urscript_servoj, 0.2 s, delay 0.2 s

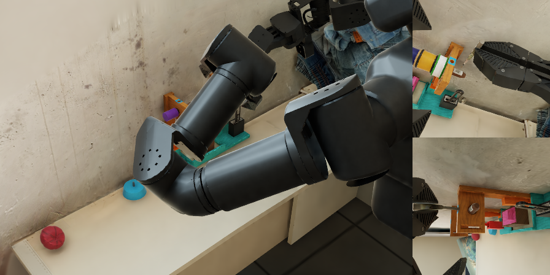R joints -84 -61 93 -102 113 -7 -28, 514 -41 256, 26 90 -34, -97 25 -8, 10. L joints -55 39 -50 -137 35 87 -5, 487 24 205, 64 -37 -67, -76 -38 -52, 108. Camera -318 775 904, 60 -51 -61, -65 -76 0
servoj([-1.4623, -1.0643, 1.6226, -1.7742, 1.9700, -0.1277, -0.4944]) # right
rq_move(232) # right
servoj([-0.9584, 0.6725, -0.8765, -2.3829, 0.6166, 1.5200, -0.0816]) # left
rq_move(0) # left

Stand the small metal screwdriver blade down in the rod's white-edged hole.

servoj([-1.4513, -1.0551, 1.6282, -1.7632, 1.9772, -0.1190, -0.4880]) # right
rq_move(255) # right
servoj([-0.9892, 0.6882, -0.8899, -2.3661, 0.7129, 1.4991, -0.0084]) # left
rq_move(1) # left
